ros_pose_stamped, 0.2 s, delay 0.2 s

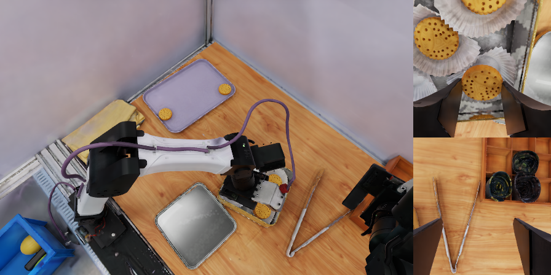R 468 -196 273, 82 -7 -57, 5 -98 19, 86. L 333 52 50, 0 -32 -95, -96 -26 9, 47. Camera 156 2 764, 31 30 -90, 71 -71 0
right_pose: {position: {x: 0.4683, y: -0.1961, z: 0.2735}, orientation: {x: 0.883, y: 0.066, z: 0.459, w: 0.072}}
right_gripper: {position: 0.0862}
left_pose: {position: {x: 0.3331, y: 0.0525, z: 0.0498}, orientation: {x: 0.788, y: -0.594, z: 0.097, w: 0.128}}
left_gripper: {position: 0.0475}

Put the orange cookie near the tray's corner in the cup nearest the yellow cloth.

right_pose: {position: {x: 0.4683, y: -0.1964, z: 0.2738}, orientation: {x: 0.883, y: 0.066, z: 0.459, w: 0.073}}
left_pose: {position: {x: 0.3289, y: 0.0569, z: 0.0362}, orientation: {x: 0.790, y: -0.593, z: 0.087, w: 0.130}}
left_gripper: {position: 0.0366}
